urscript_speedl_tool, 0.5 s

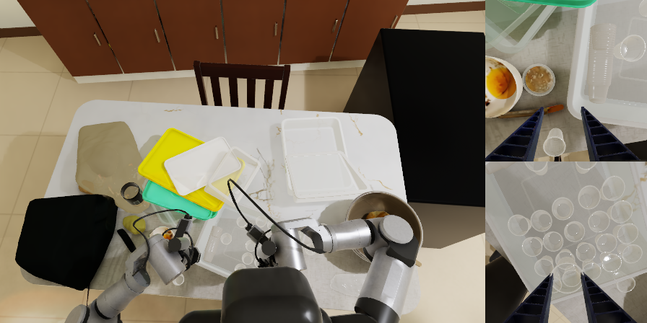R 77 1079 182, -13 99 11, 68 0 74, 37. L -209 1129 207, 7 96 27, 97 -1 -23, 51. Camera 1215, -2 90 44, 100 2 0

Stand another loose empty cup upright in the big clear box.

speedl(in_tool([0.211, -0.135, 0.073, -0.04, -0.01, 0.30]), a=5) # right
rq_move(168) # right
speedl(in_tool([-0.194, -0.203, -0.058, 0.06, 0.37, -0.15]), a=5) # left
rq_move(126) # left
